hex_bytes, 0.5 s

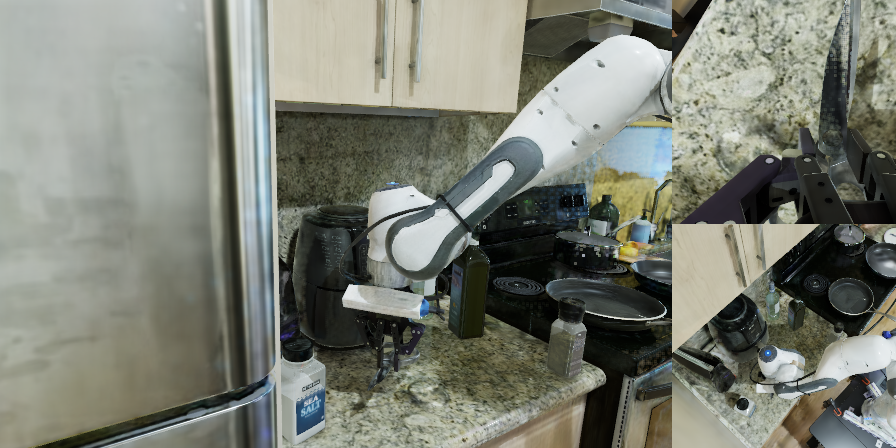R 108 433 713, 2 100 -2, -91 2 40, 30. Camera 522, 0 21 98, 100 -1 0

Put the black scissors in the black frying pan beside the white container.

60655F66A7F48067D0FFA
